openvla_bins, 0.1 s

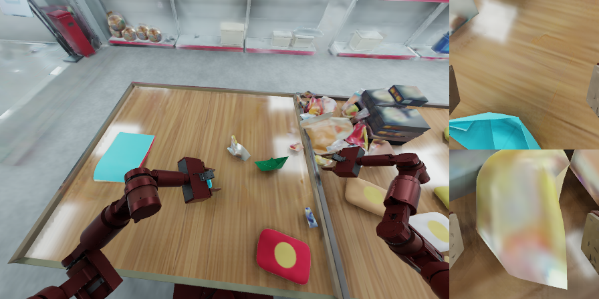R 534 70 796, -36 13 92, 53 -79 32, 66. L -41 118 591, 59 18 79, 30 86 -42, 70. Base. Head 0 58. Camera 744, 1 -53 -85

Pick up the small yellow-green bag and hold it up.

128 128 129 128 128 128 227 128 128 128 128 128 128 236 128 128 128 128 128
